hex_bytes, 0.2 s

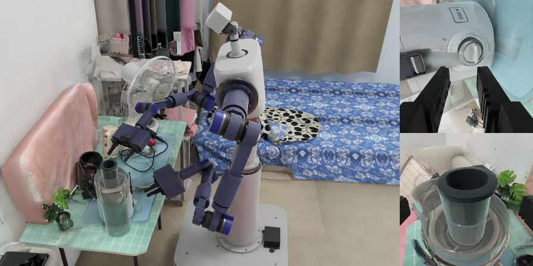R -346 1099 1439, -47 31 -83, -87 0 49, 82. L -230 1297 1425, -89 40 -23, 41 91 0, 19. Base. Camera 1388, 0 56 83, 100 0 0

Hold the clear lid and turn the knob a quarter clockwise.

83181E6C17F97FF7F80008008008008027FF7F8C077FF8007FD
